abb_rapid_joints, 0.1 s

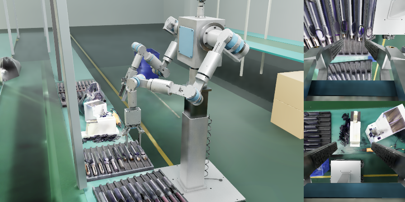R joints 123 -99 -105 -97 -6 107 15, 468 -160 239, 42 1 -91, 0 -100 -1, 93. L joints -125 -79 145 -77 -34 91 42, 494 267 116, 0 0 -100, -100 0 0, 63. Torso joints 166. Base. Camera 850 1719 920, -29 -89 -34, -95 30 0
T_ROB_R: MoveAbsJ [123.5,-98.9,-105.3,-97.0,-6.1,107.3,14.8], vmax, fine, tool0;
T_ROB_R: g_MoveTo 93.1;
T_ROB_L: MoveAbsJ [-125.1,-79.2,145.0,-76.7,-34.1,90.7,42.5], vmax, fine, tool0;
T_ROB_L: g_MoveTo 62.6;
Set_torso [166.0];
Set_base [0.0,0.0,0.0];

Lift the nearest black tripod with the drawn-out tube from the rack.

T_ROB_L: g_MoveTo 64.4;
Set_base [9.7,0.0,0.0];
